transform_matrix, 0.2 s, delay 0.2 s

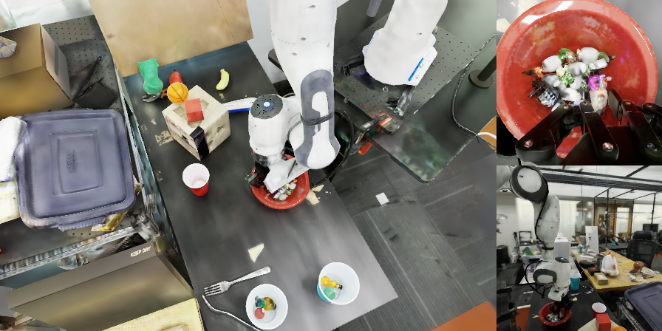R 440 -22 28, 1 11 -99, 99 -14 -1, 30. Camera 766 242 945, -31 -34 -89, -74 68 0
matrix: 0.139 0.990 0.007 0.440 0.984 -0.139 0.109 -0.022 0.109 -0.008 -0.994 0.028; gripper: 0.030

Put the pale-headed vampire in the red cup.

matrix: 0.117 0.993 0.010 0.451 0.991 -0.117 0.057 -0.030 0.058 0.004 -0.998 0.111; gripper: 0.000
